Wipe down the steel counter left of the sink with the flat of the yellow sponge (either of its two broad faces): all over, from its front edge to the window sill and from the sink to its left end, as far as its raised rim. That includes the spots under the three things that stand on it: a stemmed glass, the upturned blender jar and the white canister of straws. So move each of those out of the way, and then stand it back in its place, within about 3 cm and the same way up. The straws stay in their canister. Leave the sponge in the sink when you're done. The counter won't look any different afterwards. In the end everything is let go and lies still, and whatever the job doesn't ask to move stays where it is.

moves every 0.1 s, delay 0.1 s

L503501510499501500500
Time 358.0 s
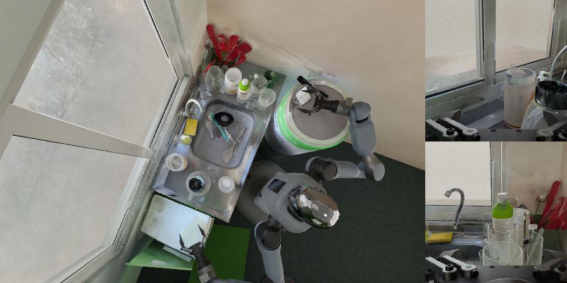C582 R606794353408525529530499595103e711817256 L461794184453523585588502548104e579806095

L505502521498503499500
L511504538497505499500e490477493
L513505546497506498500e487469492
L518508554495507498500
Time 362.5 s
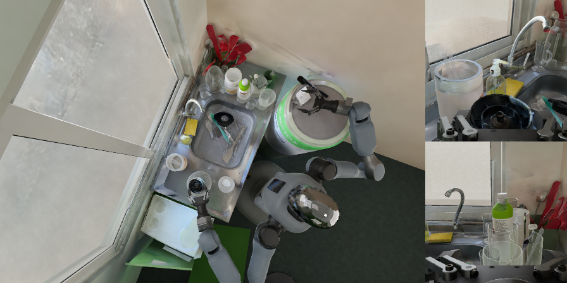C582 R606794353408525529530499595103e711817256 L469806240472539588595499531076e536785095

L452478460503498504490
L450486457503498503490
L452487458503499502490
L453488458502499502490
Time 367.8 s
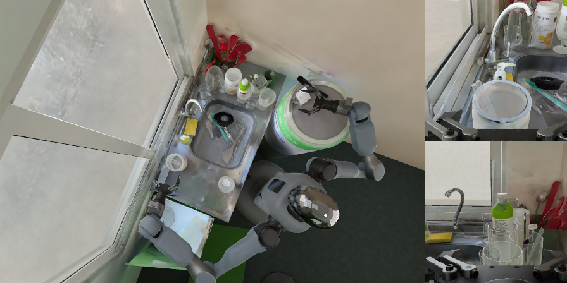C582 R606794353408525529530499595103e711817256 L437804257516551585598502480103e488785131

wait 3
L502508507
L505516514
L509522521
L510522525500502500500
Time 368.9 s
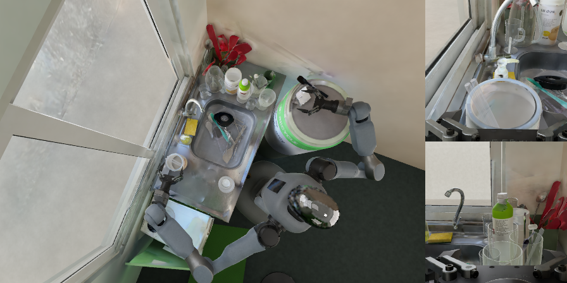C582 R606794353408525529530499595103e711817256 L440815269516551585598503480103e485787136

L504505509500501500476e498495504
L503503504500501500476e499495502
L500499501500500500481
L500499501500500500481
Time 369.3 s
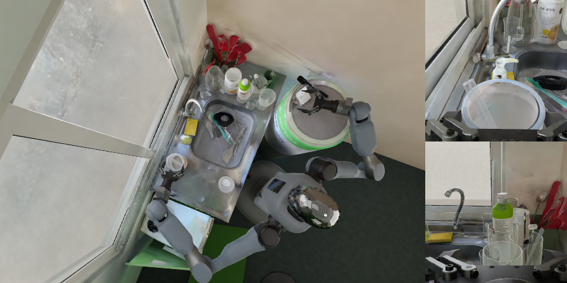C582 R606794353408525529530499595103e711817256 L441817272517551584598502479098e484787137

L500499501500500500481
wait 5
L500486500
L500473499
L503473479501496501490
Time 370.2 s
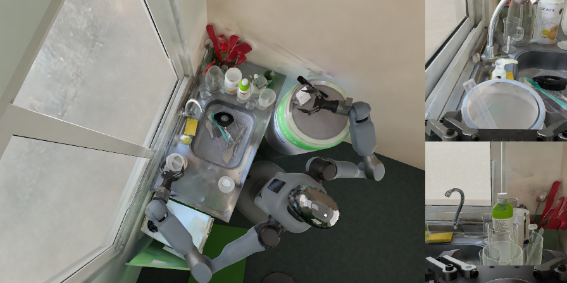C582 R606794353408525529530499595103e711817256 L441815272517552584598502479098e485786136

L507483457501492501490
L511494441500490500490
L517497441500491500490
L517499440500491500490
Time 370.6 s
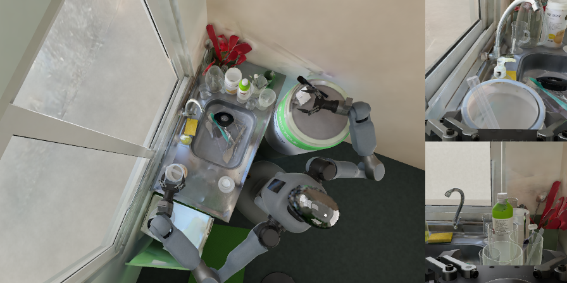C582 R606794353408525529530499595103e711817256 L443809254507551586600502491098e496785121

L516499439500491500490
L516499439500491501490
L515499439501492501490
L514499440501492500490
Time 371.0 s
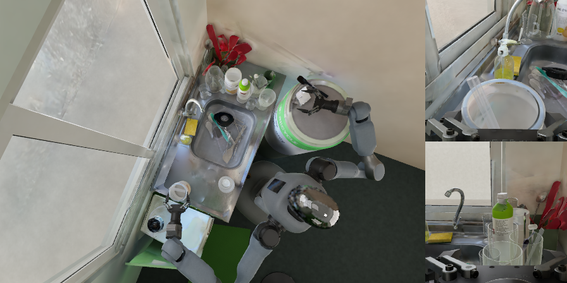C582 R606794353408525529530499595103e711817256 L447809228494551586600503505098e517786103

L510500439500491500490
L507500438500491500490
L504499437500491501490
L498499437500489501490
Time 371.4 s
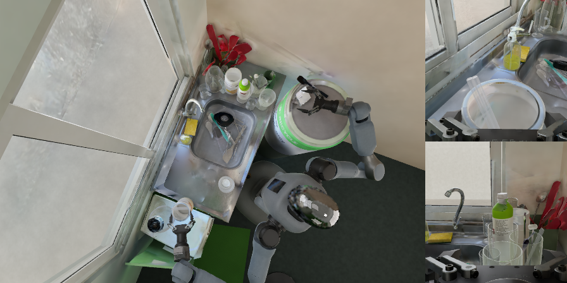C582 R606794353408525529530499595103e711817256 L451809203484551584598502517098e539787094

L493498436500487500490e544489493
L486499437500487500490e534487496
L480500437500487500490
L477505442500488500490
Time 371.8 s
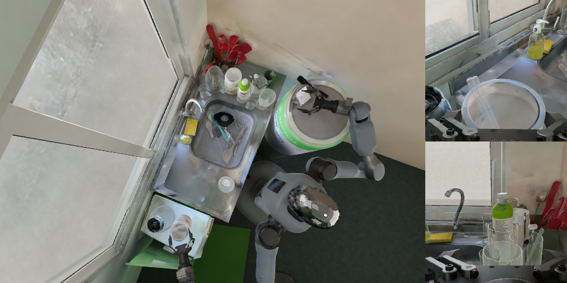C582 R606794353408525529530499595103e711817256 L447808177470551581594503534098e555784091

L476510445500488500490
L484524464500493499490
L491535479500497500490
L498540492
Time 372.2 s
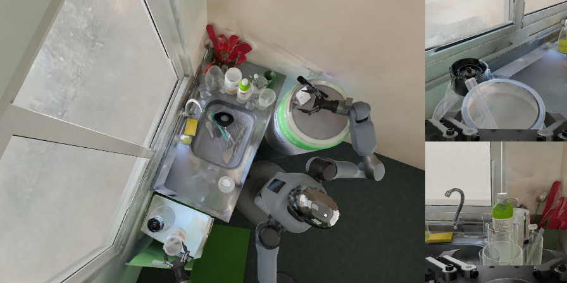C582 R606794353408525529530499595103e711817256 L439815160460551576589503545098e558785091

L500538497
L501528499
L501520499
L500509499500500500514
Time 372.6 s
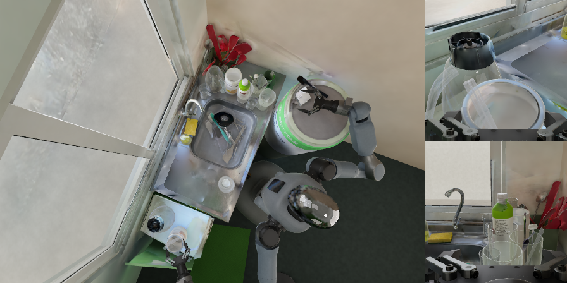C582 R606794353408525529530499595103e711817256 L438828159460551576589503545098e558786091

L500503499500500499505
hold
hold
hold
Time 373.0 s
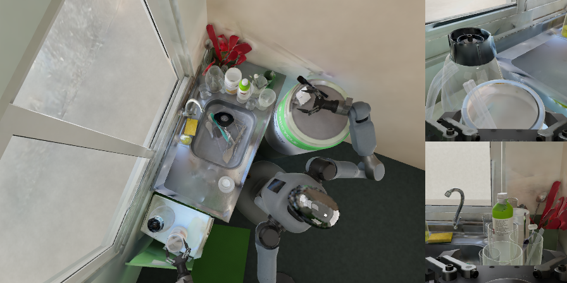C582 R606794353408525529530499595103e711817256 L438829158460551576589502545102e558787091

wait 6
L502487496
L505474491
L510461490
L515456493500501501500
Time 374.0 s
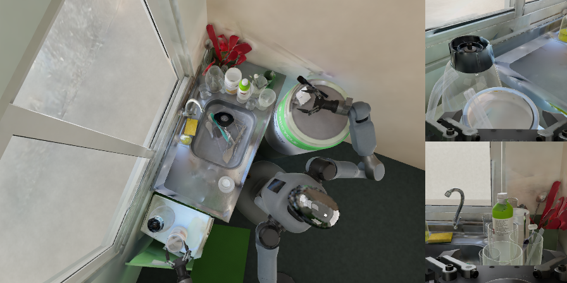C582 R606794353408525529530499595103e711817256 L440822156461551576589502545102e559785091

L529469519500510501500
L540486542499517501500
L547497555499521500500
L548498557500522500500
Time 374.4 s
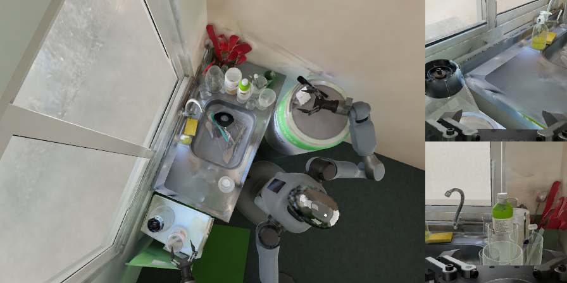C582 R606794353408525529530499595103e711817256 L453812166472551582595502531102e561783091

L548499557500522500500
L548498557500522501500
L548498557500521501500
L549498557500520500500
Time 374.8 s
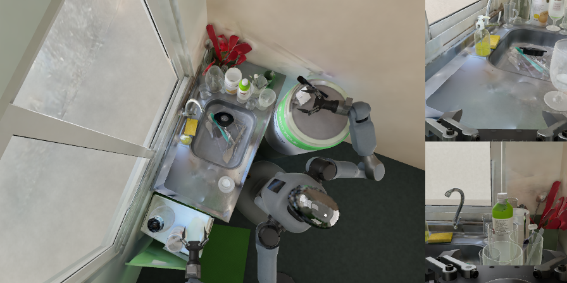C582 R606794353408525529530499595103e711817256 L472811188498551586600503501102e556783091

L550498557500519500500
L549498556500519500500
L548498554500518500500
L546498552500516501500
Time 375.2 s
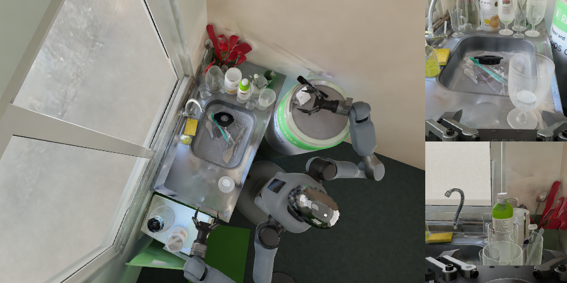C582 R606794353408525529530499595103e711817256 L492810211520551584597502475102e546784092

L537499541500513501500
L530499531500512500500
L515499515500506500500
L505500505
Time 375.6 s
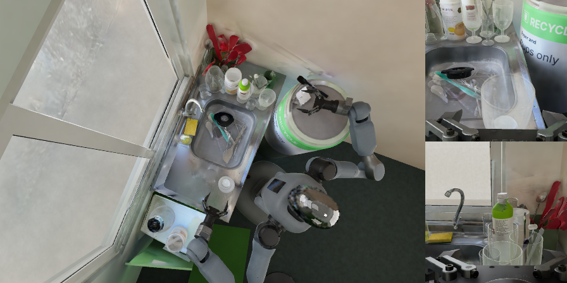C582 R606794353408525529530499595103e711817256 L506809226534551579591502459102e534784095

hold
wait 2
L506506507
L513513514
L519518519
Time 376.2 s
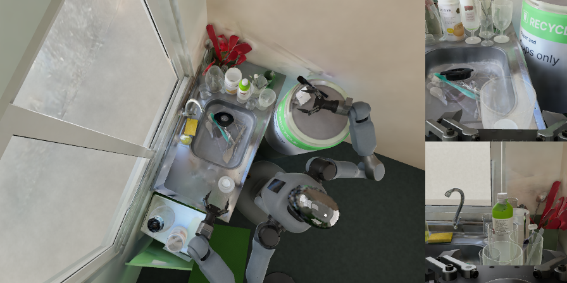C582 R606794353408525529530499595103e711817256 L507811228534551579591503459102e532784096

L520519522
L518519523
L517518523
L513514518
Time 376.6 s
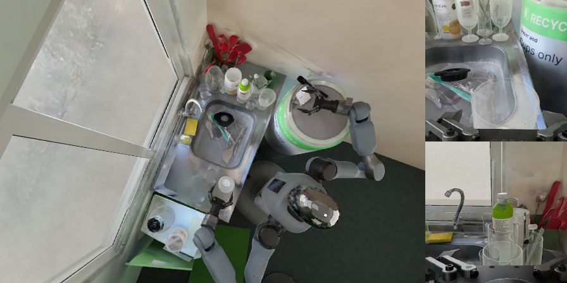C582 R606794353408525529530499595103e711817256 L513818237534551579591503459102e529784097

L511511514
L506506508500500500472
L505502503500501500472e498505501
L502501500500501500479e499505500
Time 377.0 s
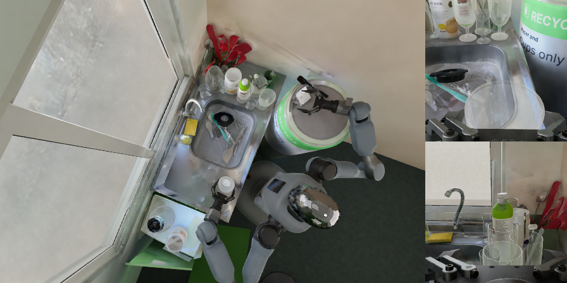C582 R606794353408525529530499595103e711817256 L516821242534551579591503459094e525784099

L501501500500500500484
L500501500500500500484
L500501500500500500484
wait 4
L500487499
L500474499
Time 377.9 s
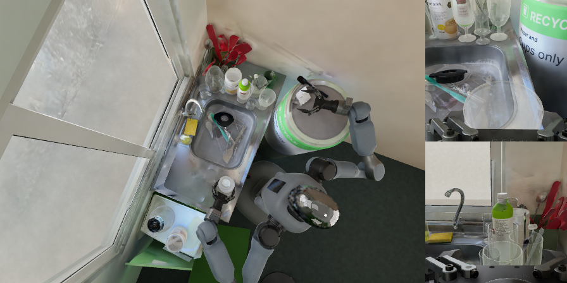C582 R606794353408525529530499595103e711817256 L516821242534551579591503458091e526785098

L486472484501494500490
L473481467501487501490
L463490454501482501490
L463494450501482501490
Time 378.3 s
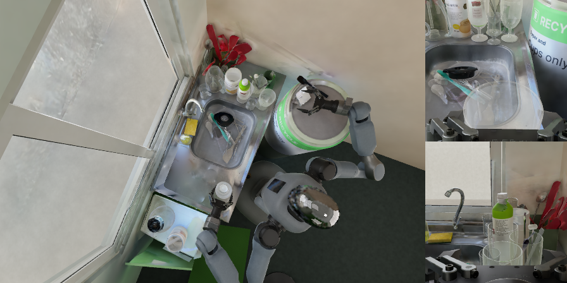C582 R606794353408525529530499595103e711817256 L509814232526552582595502469091e537786095

L461496448501482501490e561493491
L461495449501482501490e555492495
L462496448501481500490
L462496448501481501490
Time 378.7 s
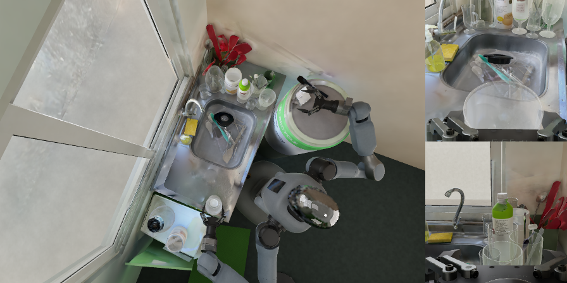C582 R606794353408525529530499595103e711817256 L494814212504552586600502494091e560785091

L461497447500482501490
L461497447501482501490
L463502450501481500490
L466507453501481500490
